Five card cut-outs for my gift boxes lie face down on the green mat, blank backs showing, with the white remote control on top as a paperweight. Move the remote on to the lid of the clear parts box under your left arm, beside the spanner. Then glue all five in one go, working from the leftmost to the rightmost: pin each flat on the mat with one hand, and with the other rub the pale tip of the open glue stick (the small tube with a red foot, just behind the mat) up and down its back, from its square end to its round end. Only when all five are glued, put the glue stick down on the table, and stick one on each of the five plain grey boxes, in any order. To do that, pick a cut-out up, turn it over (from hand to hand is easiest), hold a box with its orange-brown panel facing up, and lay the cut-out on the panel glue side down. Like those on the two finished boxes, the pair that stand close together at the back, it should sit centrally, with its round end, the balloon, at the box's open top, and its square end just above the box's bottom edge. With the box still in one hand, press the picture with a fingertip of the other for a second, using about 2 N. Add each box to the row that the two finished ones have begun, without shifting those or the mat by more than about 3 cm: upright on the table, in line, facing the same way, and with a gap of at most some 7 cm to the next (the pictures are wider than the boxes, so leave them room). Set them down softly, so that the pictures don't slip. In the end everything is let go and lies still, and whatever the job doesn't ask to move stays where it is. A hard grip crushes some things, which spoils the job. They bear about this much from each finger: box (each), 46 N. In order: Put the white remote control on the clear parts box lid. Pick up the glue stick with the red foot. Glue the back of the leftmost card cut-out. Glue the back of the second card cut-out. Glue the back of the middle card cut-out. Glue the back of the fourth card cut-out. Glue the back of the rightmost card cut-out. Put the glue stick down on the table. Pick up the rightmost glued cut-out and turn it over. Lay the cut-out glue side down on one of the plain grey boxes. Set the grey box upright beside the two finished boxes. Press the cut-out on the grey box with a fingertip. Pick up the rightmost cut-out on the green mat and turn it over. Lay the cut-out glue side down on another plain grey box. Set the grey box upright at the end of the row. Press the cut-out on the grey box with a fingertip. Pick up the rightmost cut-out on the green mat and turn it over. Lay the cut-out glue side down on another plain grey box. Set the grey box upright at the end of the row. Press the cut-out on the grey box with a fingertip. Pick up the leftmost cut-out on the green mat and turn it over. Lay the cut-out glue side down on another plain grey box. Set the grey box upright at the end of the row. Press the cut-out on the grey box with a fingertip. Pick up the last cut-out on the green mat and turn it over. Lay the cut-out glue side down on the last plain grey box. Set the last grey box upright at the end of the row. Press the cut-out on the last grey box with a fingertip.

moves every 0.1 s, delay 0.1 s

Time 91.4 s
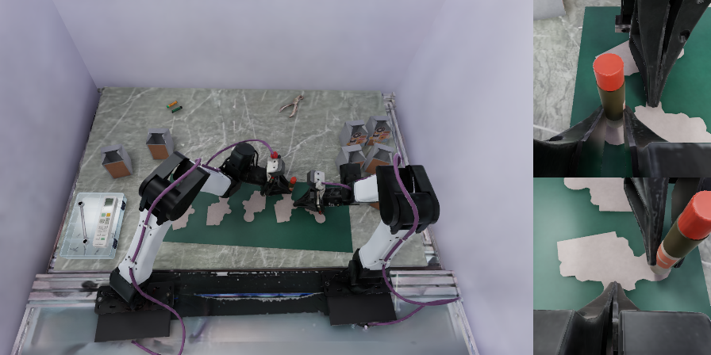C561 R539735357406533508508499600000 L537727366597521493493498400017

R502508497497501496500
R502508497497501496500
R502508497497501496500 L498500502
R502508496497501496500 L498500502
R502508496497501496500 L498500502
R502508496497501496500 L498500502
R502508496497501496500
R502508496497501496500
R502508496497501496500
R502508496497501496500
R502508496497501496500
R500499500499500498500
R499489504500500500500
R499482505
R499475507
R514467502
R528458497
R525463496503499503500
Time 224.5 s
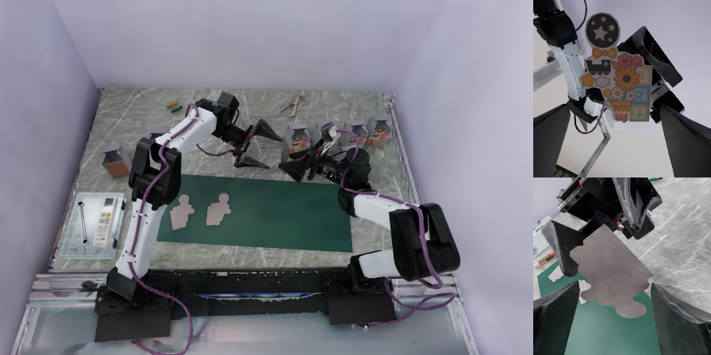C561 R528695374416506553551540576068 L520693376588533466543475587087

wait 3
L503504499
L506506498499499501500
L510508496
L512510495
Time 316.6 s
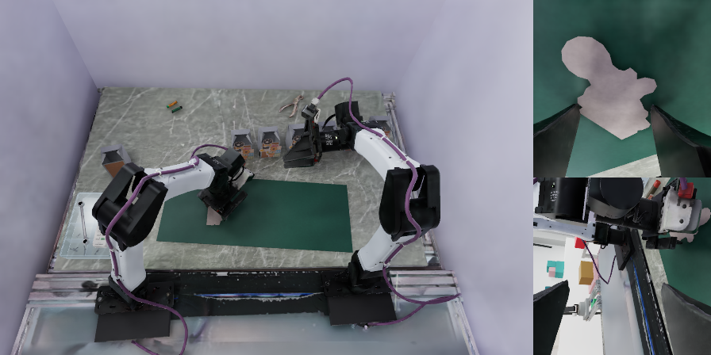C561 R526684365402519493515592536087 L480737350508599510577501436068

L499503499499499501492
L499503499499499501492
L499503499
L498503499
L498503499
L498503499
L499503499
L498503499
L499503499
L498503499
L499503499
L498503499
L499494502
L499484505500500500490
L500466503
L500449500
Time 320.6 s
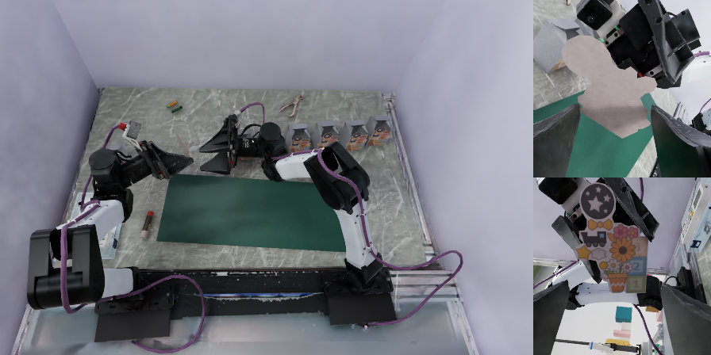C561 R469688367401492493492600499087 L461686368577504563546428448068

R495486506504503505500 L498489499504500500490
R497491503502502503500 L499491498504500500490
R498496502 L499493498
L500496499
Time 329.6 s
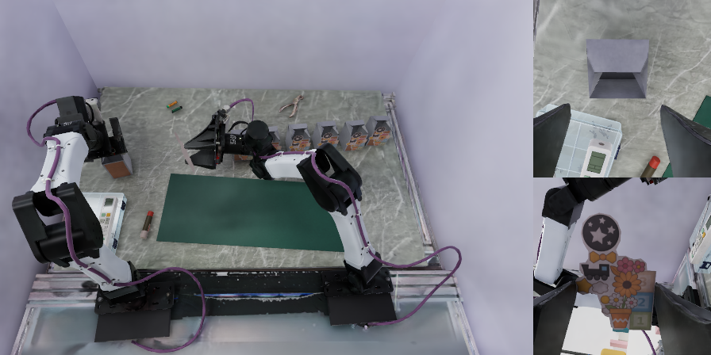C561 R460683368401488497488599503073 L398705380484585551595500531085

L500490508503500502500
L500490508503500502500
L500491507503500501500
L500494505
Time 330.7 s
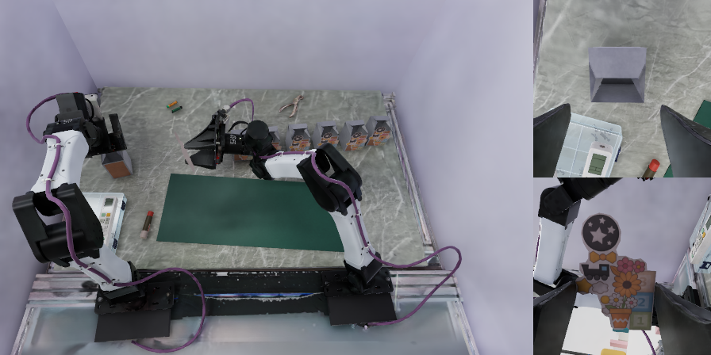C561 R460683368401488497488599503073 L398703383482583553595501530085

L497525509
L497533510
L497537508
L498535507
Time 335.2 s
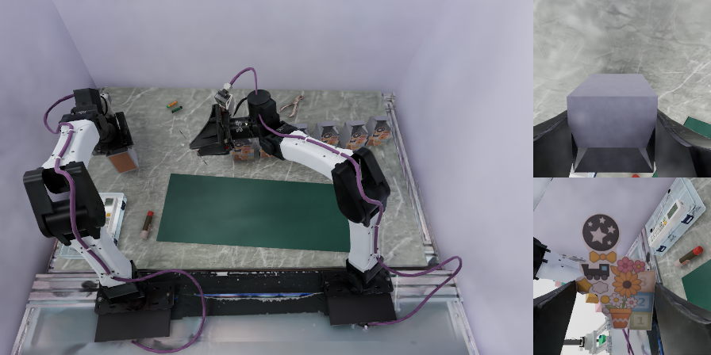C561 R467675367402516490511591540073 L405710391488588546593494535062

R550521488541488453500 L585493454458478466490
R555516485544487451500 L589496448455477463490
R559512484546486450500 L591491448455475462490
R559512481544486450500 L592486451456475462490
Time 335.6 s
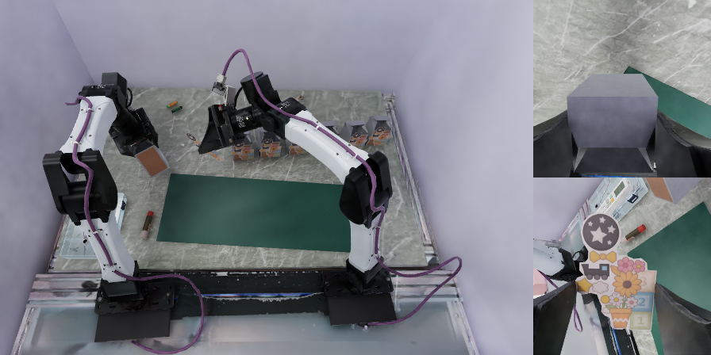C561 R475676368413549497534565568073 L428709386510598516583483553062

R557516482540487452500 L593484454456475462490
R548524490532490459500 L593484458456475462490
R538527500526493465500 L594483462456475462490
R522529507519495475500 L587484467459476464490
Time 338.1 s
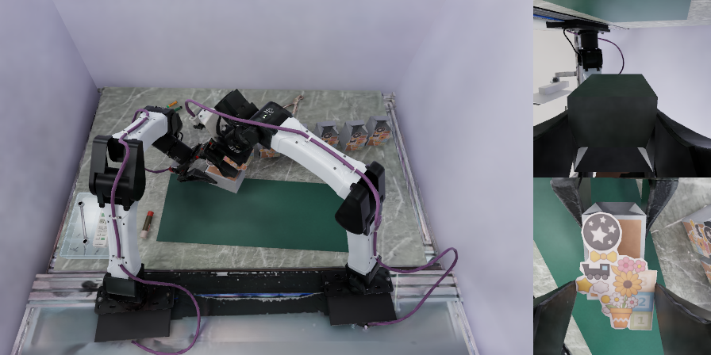C561 R489688364452585520537499593073 L481708367577555468537501593062

R500497501
R499496501
R500496501
R499497500
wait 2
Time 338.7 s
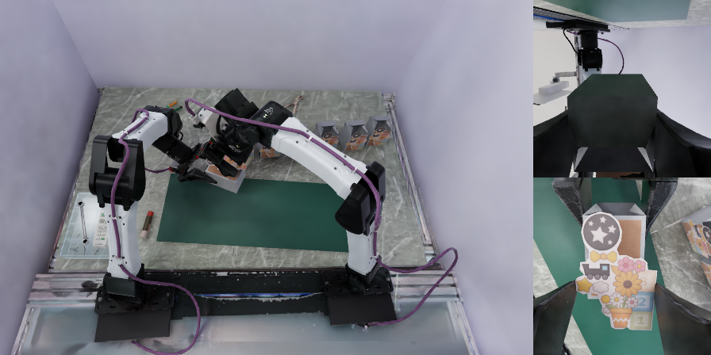C561 R488687364451585521537499593073 L481708367577555468537501593062

hold
R499502500
R497505501
R494511502499500500500
R492515503
R491516504
R490520504498499500500
R490523503
R491523503497499499500
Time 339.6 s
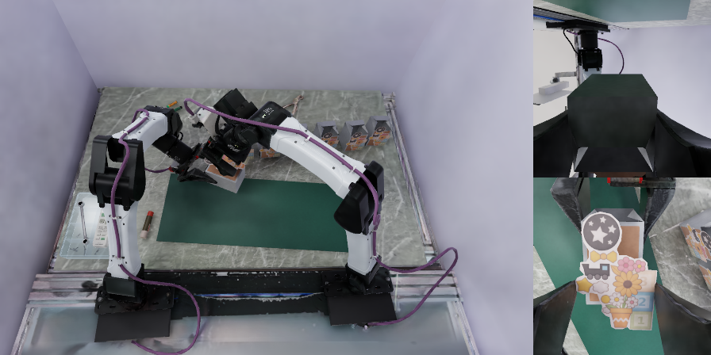C561 R487688366450584521537499593073 L481708367577555468537501593062

R491523502497499499500
R493521500497499499500
R492521500497499499500
R492521500497499499500
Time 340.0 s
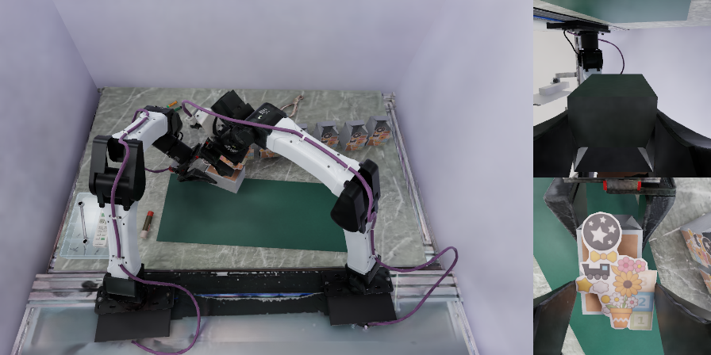C561 R486691367451584521537499593073 L481708367577556468538501593062

R493520499497499499500
R494518498497499499500
R495515497497499499500
R496514497497499499500
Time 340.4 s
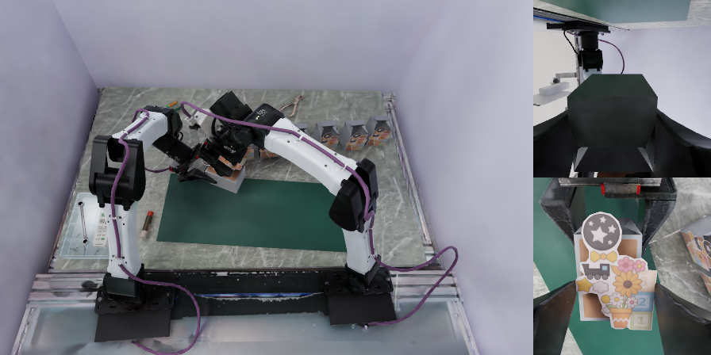C561 R485692367451585521537499593073 L481708367577556468538501593062

R496514497497499499500
R496514497497499499500
R496514497497499499500
R497510497
R497505497
R498501497
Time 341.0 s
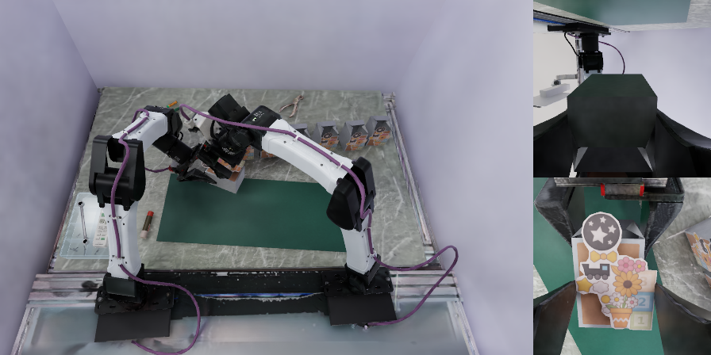C561 R484695367452585519537500593073 L481709367576557469538500593062

R499501498
hold
hold
hold
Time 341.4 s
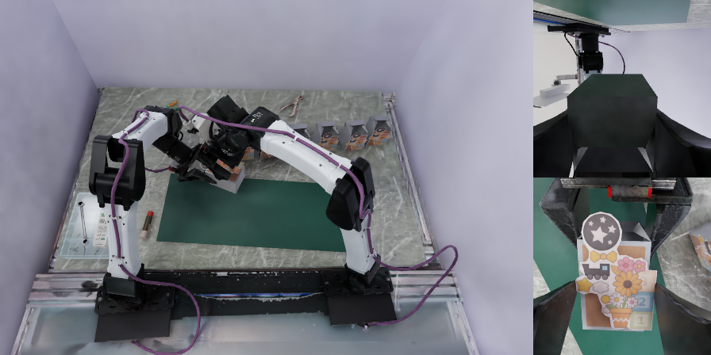C561 R484696366451586518536501593073 L481709367576557469538500593062

hold
hold
hold
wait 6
R500499500500500500515
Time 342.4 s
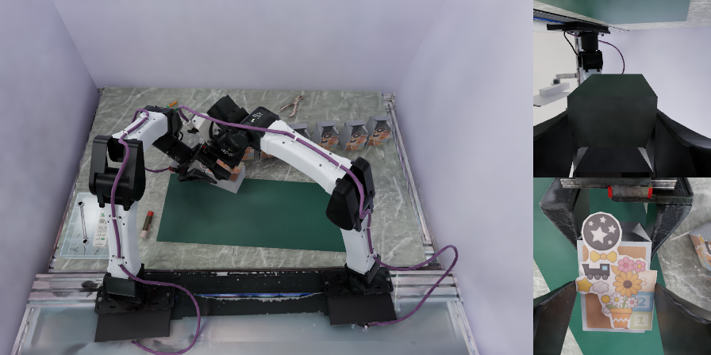C561 R484696366451586518536501593073 L481708367577556469538500593062

R501499500500500500515
R500499500500500500513
hold
hold
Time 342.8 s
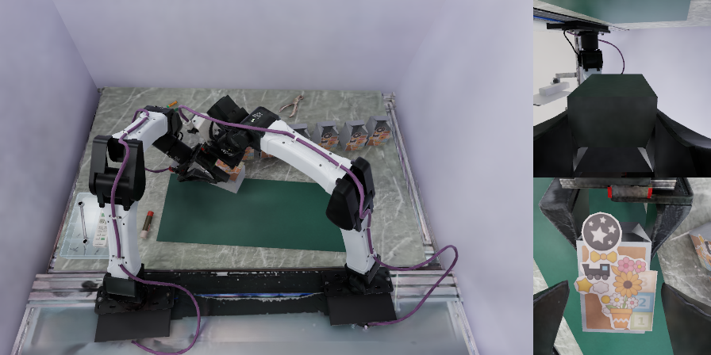C561 R484696366451586518536501593087 L481708367577556468538501593062

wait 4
R500495500
R499490500
R496481502
R492475504
R492478504
R494485502
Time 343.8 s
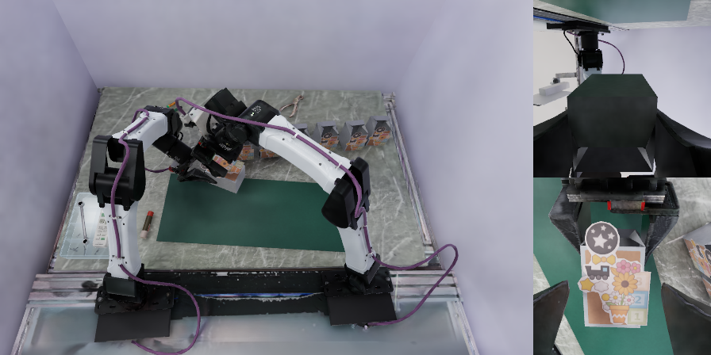C561 R481690368450584519536500593087 L481708367577556468538501593062

R499495498498501497460
R502500496498500497460
R503502495498500498460
R502500497499500499460
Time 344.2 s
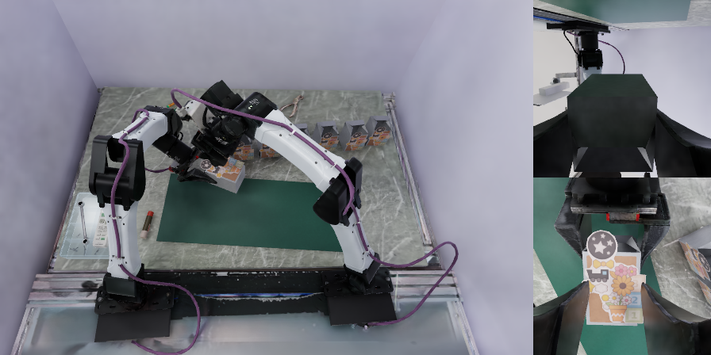C561 R480687369451585519537501593047 L481708367577556468538501593062

R500500498500500499460
R500499498500500500471
R500499499500500500493
hold
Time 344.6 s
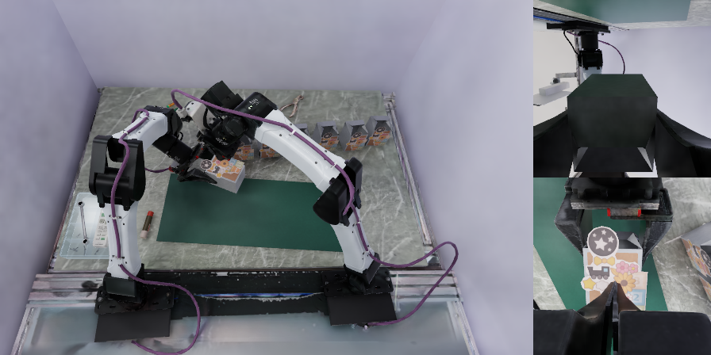C561 R481688368451586518537502593000 L481708367577556468538501593062

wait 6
R500501500
R499504500
R499507500
R499510500
R500511500
R499508501
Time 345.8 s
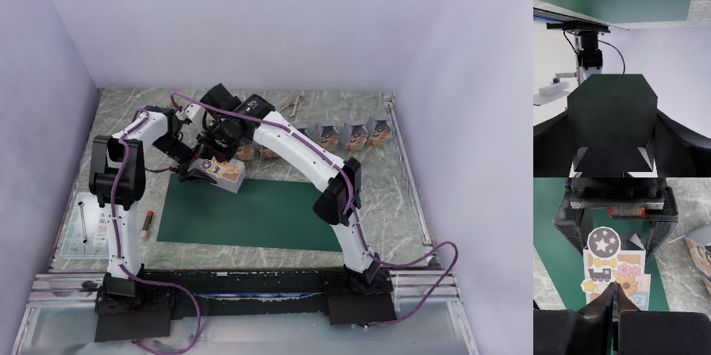C561 R481690368452586517537502593000 L481708367577556468538501593062

R499503502502500502500
R499498502503500503500
R499494501503500503500
R500492501503500503500
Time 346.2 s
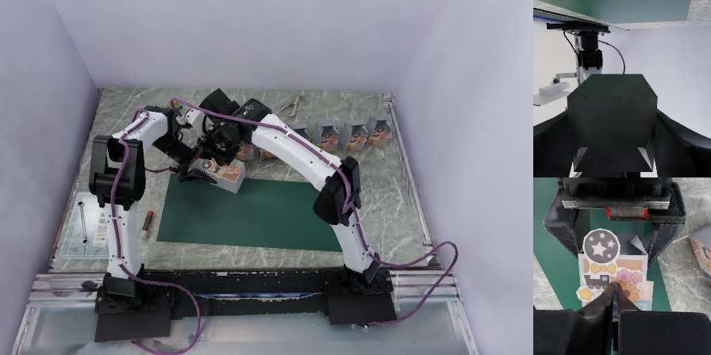C561 R481694368454587516537503593000 L481708367577556468538501593062

R500492501503500503500
R500493501503500502500
R501493500502500502500
R501492500
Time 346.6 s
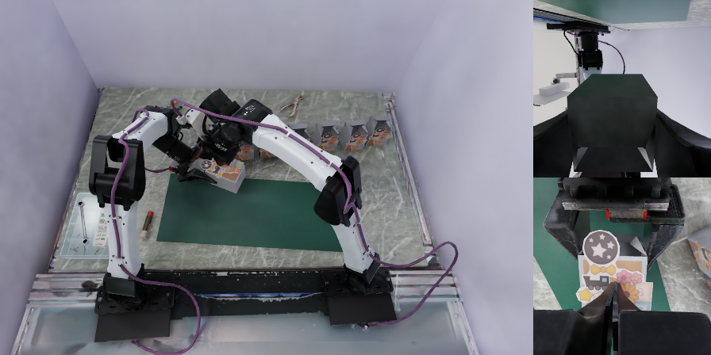C561 R480694368453587516537502593000 L481708367577556468538501593062

R501493500
R501495501
R501498501
hold
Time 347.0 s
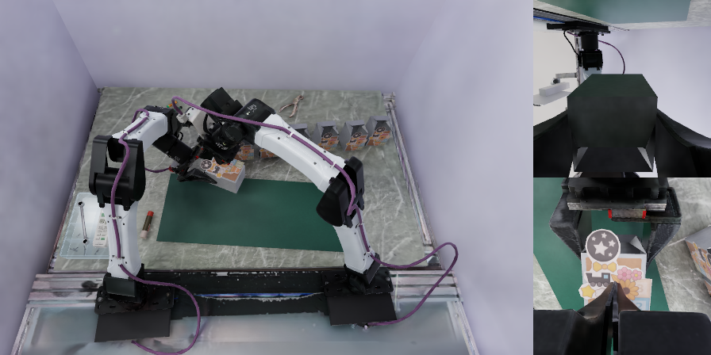C561 R480692368451585518537502593000 L481708367577556468538501593063

R500503501
R500502500
R500502500
R500502500
R500502500
R500502500
hold
hold
R500502500
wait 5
R500503500
R500505500
R500506501
R500508501
R500510501
R500512501
R499511501
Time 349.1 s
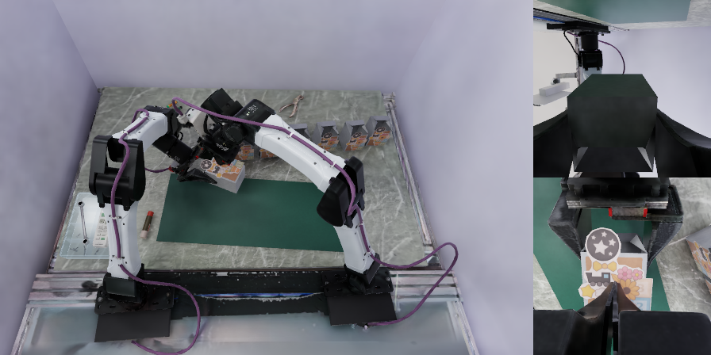C561 R481693368452586517537502593000 L481708367577556468538501593063

R498509502
R500500500500500500500
R500500500
L501498499
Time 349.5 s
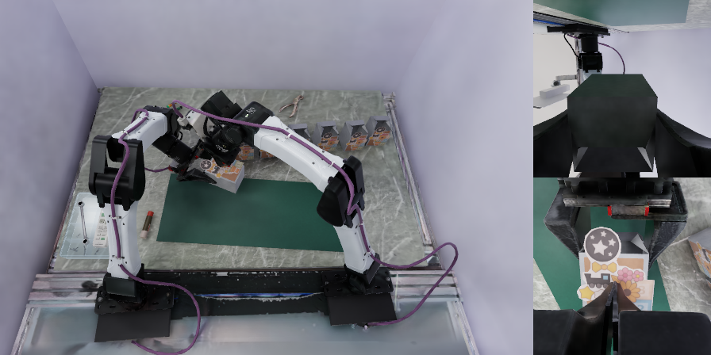C561 R481695368452586517537502593000 L481709367576557469538500593063

L501498499
L501498499
R500501500 L501498499
L501498499
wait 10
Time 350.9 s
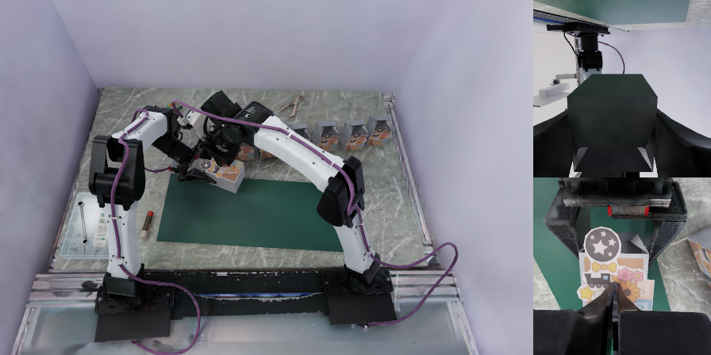C561 R481695368452586517537502593000 L481709367577556469538500593063

hold
hold
hold
hold
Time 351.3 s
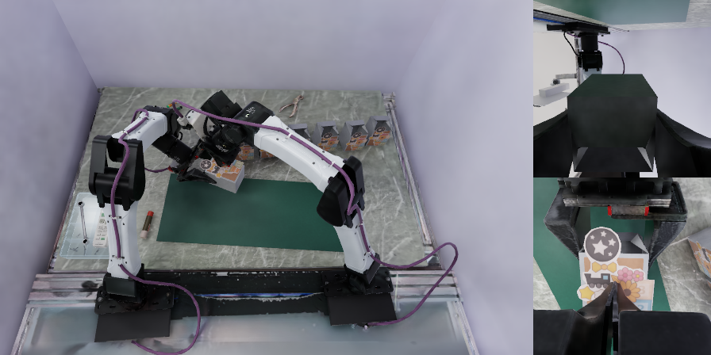C561 R481695368452586517537502593000 L481709367577556469538500593063

hold
hold
R498493498
R496485496
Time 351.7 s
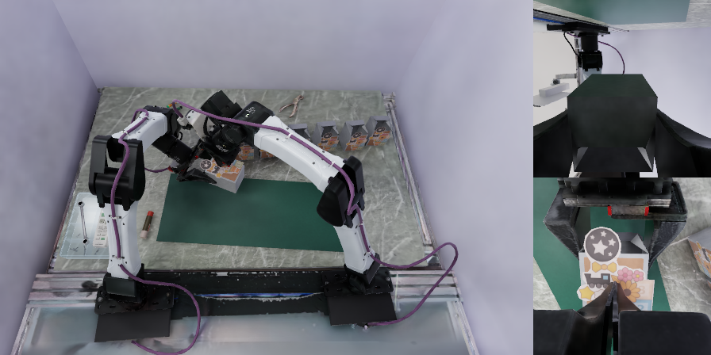C561 R481695368452586517537502593000 L481709367577556469538501593063

R498478498 L498500502504503503490
R501474500501500502500 L495502505509505507490
R505479498 L490505512518511515490
R506486498 L484510516526516522490
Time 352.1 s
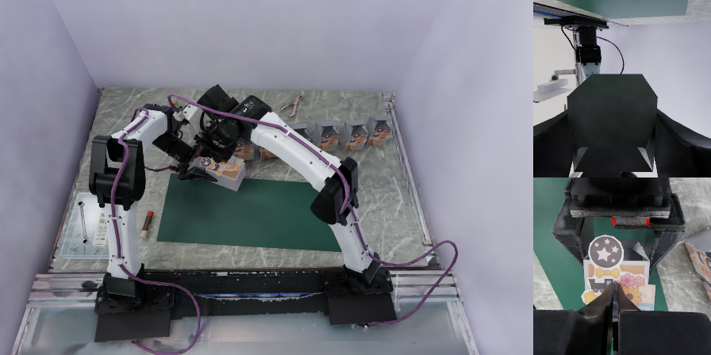C561 R479690368452586517536502593000 L481706368577555469538499593063

R507486497 L477513520534521530490
R508481497 L472518523538524536490
R515473496 L467520525541525539490
R521466495503501503500 L464518529543525541490
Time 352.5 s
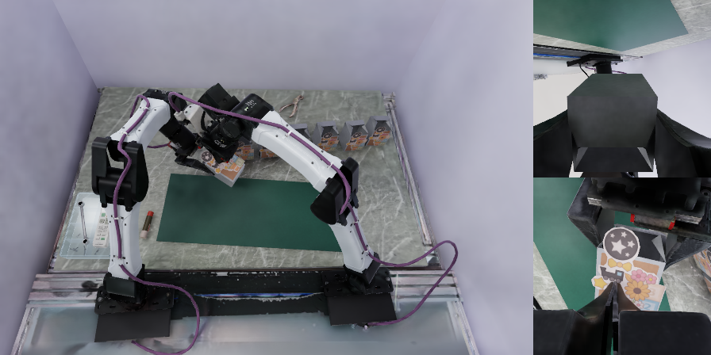C561 R480689367453587516536502593000 L480705373561576476554483582063

R538465495504505504540 L461514533546525541490
R554460495506508507540 L460507541550526541490
R573463496509513510540 L459500548553526540490
R577465501513516514540 L458499550553525540490
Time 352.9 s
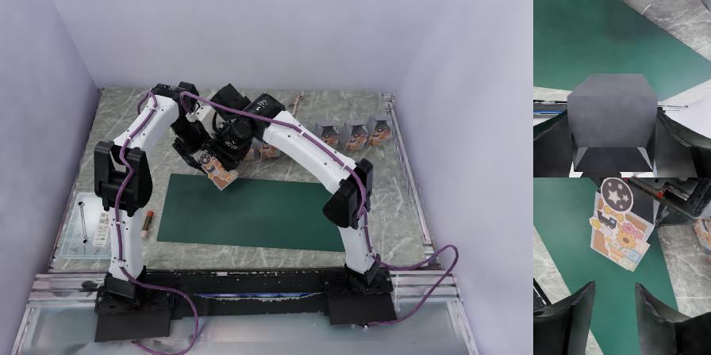C561 R491687364456588516540503592040 L475709376531595493578479559062

R579474505515518515540 L460501554552523540490
R576480508516519516533 L462499559552522539490
R575486510515520515510 L473497566548518533490
R576489509515520514505 L481494571544514528490
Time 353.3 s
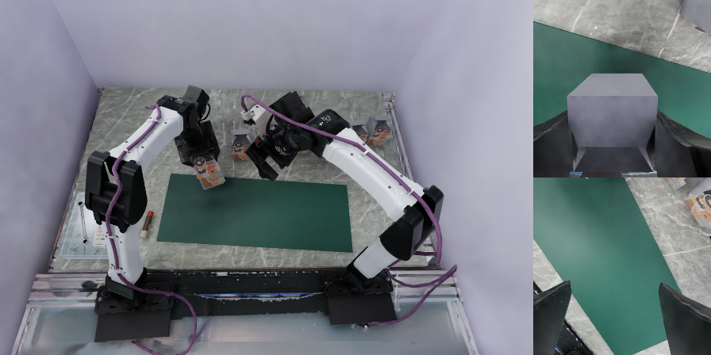C561 R519683362453582532556500583085 L469712381507597523595487528062

R576489508515519514500 L492492574536507521490
R576489504515517514500 L500494571528502516490
R570490502514514512500 L501498562521498512490
R563492501514510511500 L501500554517497510490
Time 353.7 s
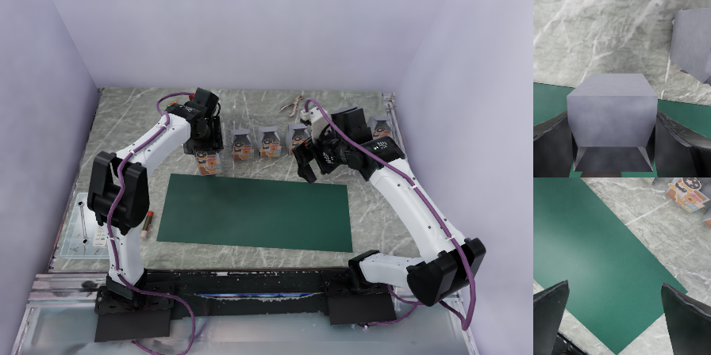C561 R547683364457574552576498565087 L470713393499590543599495513062

R545493500511505508500 L495496540515496508490
R530496499509501507500 L492490533515495507490
R510495499508496505500 L490486530515495507490
R499496498506494504500 L490486529515495507490
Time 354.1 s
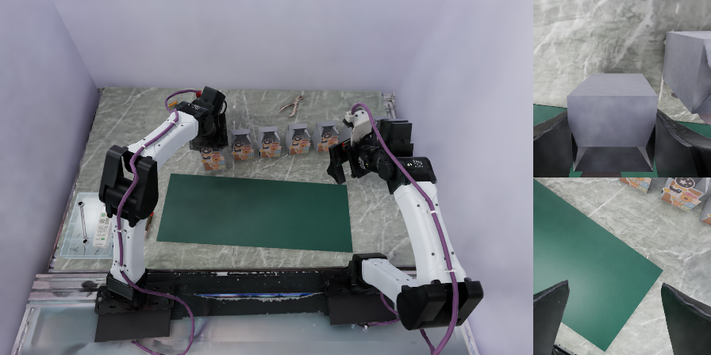C561 R565682364461567563585499553087 L472716397498589545599496512063

R495494499506494503500 L490487529514495507490
R495493500506495502500 L490487528514495507490
R497494500506497502500 L491488527513495506490
R497494500506497502500 L491492522511496505490
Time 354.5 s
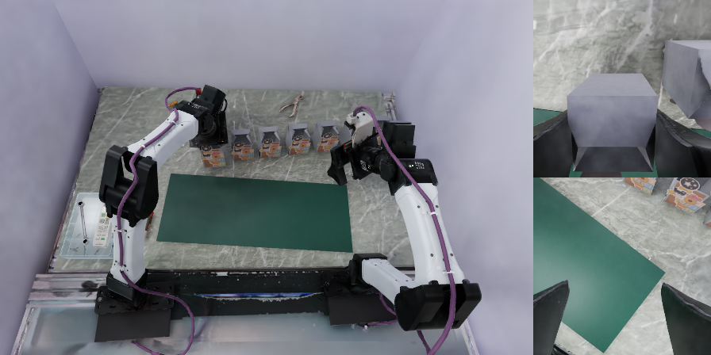C561 R564683364458566562583500556087 L472714400496587548599497513063

R498495500505498501500 L492495516508497505490
R498496501503498501500 L494497511506497504490
R499499501 L495499506503498503490
L497500502
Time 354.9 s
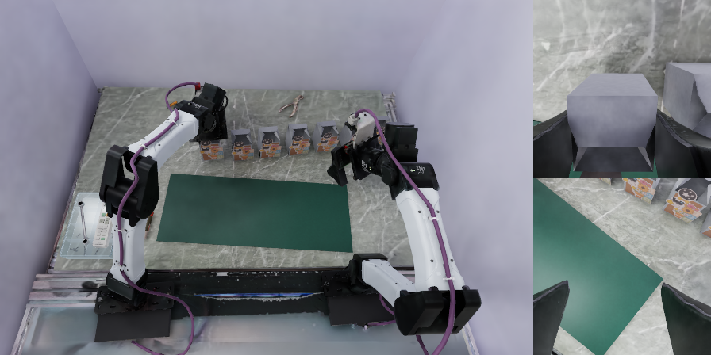C561 R564681363456562565582499557087 L470713404492583555599500515063

R500502500 L499501499
R500502500 L500501498
R500502500 L500501498
R500502500 L501501498
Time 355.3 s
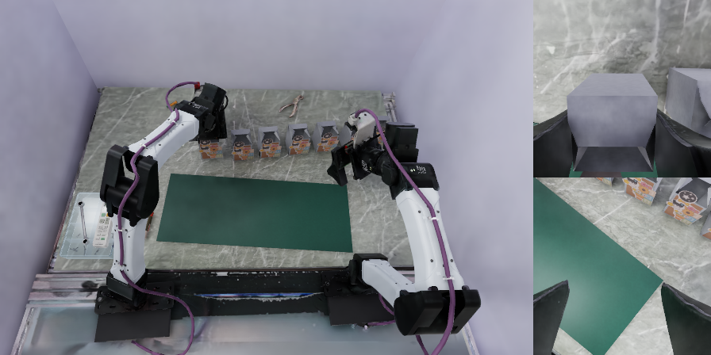C561 R564681364455562565581499558087 L469713405490582556599501516063

L501501498
L501501498
L500501498
L500501498
L500501498
L501501498
L500501498
L501501498
L500501498
L500501498
L501501498
hold
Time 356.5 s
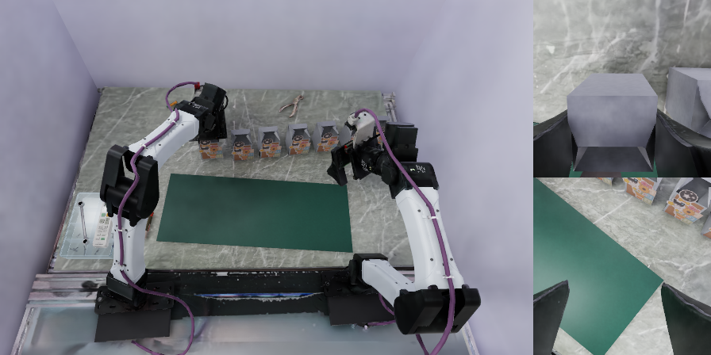C561 R564681364455562564581499558087 L470713405490582556599501516063

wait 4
L500504501
L500507502
L500513503
L499517504
L499520505
L499517506
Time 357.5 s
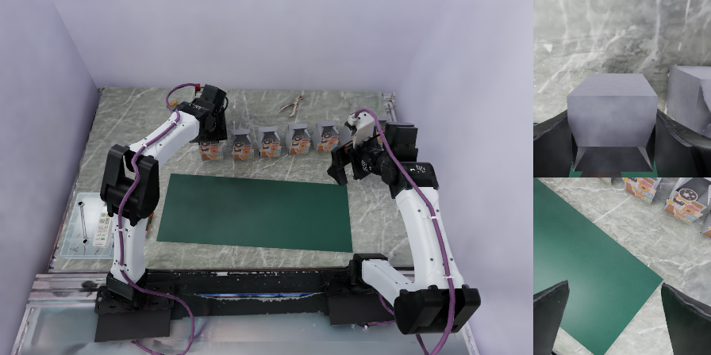C561 R564681364455562564582499558087 L470715405490583555599501515063

L500513507
L499511507
L499512506
L498512505
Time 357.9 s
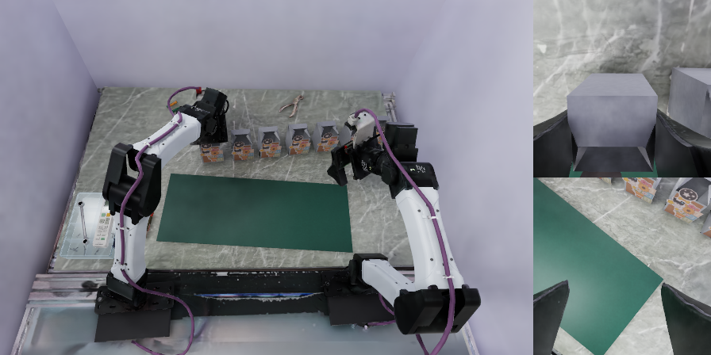C561 R564681364455562564582499558087 L470718405491583554599501515063

L498511505
L498510505
L498508505
L498507505
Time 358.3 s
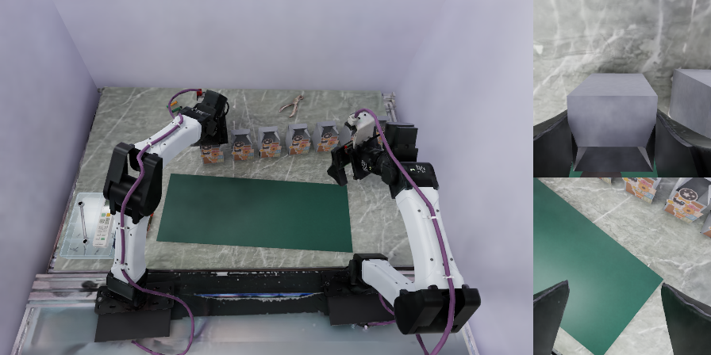C561 R564681364455562564582499558087 L470720405491583555599501515063

L498506504
L498505504
L497505504
L497505504
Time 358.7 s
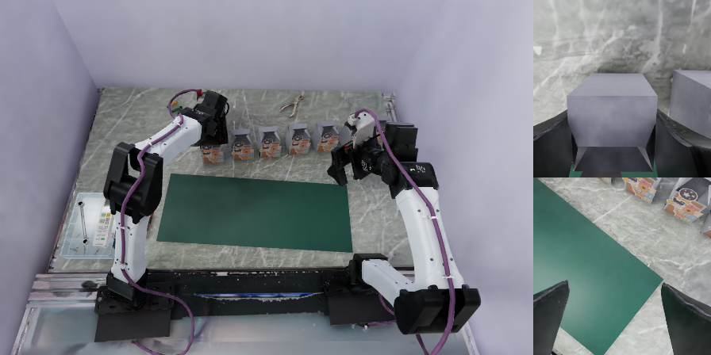C561 R564681364455562564582499558087 L470721406491583555599501515063

L497505503
L499503502
hold
hold
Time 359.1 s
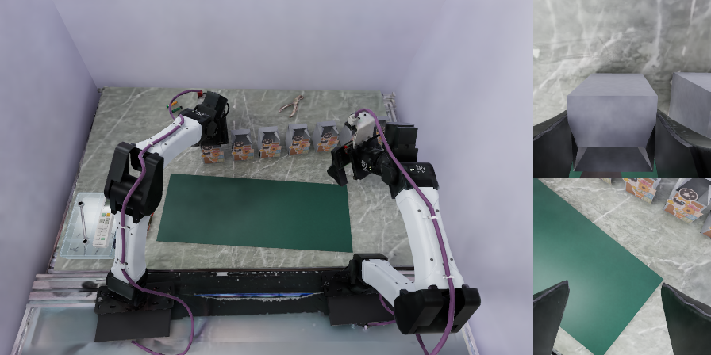C561 R564681364455562564582499558087 L470721406491583555599501515063

hold
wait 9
L499501500500500500525
L499501500500500500525
L499501499500500500521
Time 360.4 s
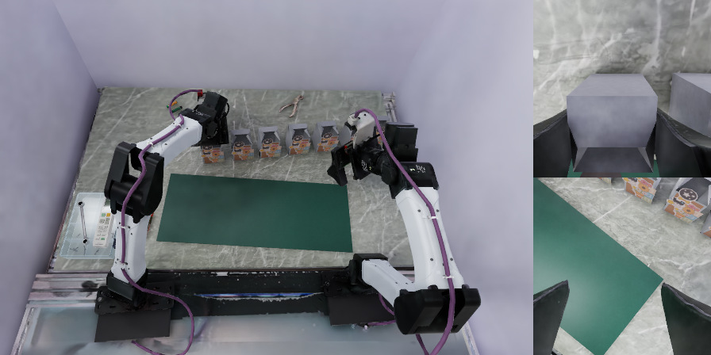C561 R564681364455562564582499558087 L470722406491583555599501515075

L499496500
L500493501
L500492501
L500493501
L501493501
L501493501
L501493501
L501493501
L501489498
L501486496
L502478490
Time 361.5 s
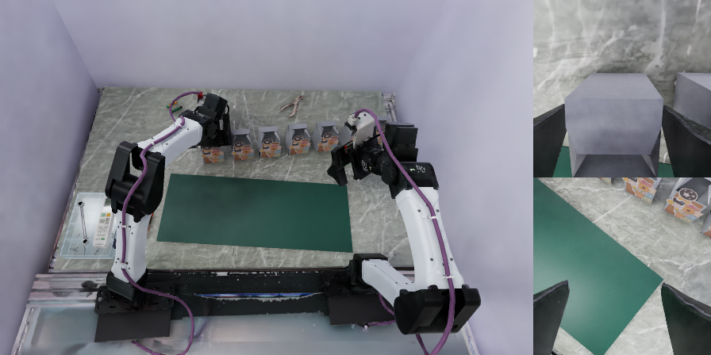C561 R564681364455562564582499558087 L470723406491583555599501515086

L503473484
L503470475
L503468469
L504470464497499501500
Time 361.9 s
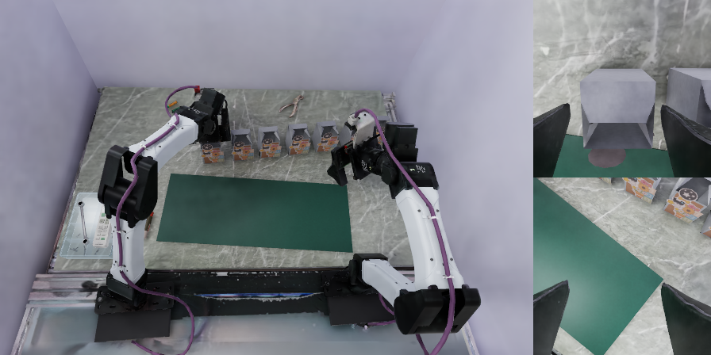C561 R564681364455562564582499558087 L470714404492581558599499514086

L503472461496499501500
L493475458498501502500
L485477455499503502500
L471477450502508502500
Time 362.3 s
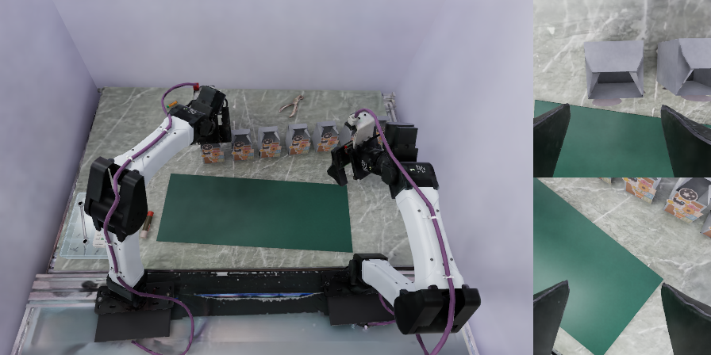C561 R564681364455562564582499558087 L471703394495581559599498512086

L463473450506514502500
L455472450509519501500
L451470455511522500500
L457473462512524500500
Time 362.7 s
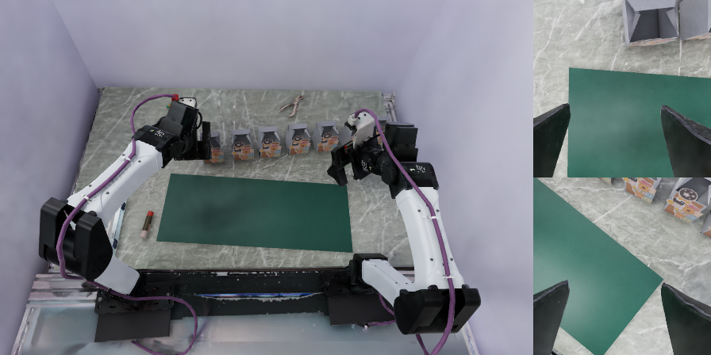C561 R564681364455562564582499558087 L458694376500577563600498502086

L465479465510525501500
L478488473507523501500
L487496480503520501500
L499503489500516501500
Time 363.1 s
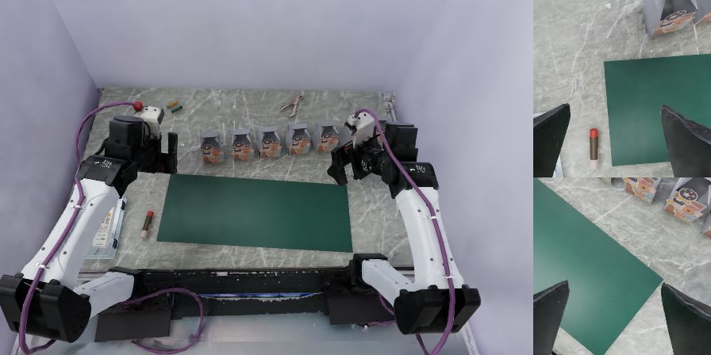C561 R564681364455562564582499558087 L443684365510567573599499487086

L505510494497512500500
L508512496495508500500
L507512497495506500500
L507511498495504500500
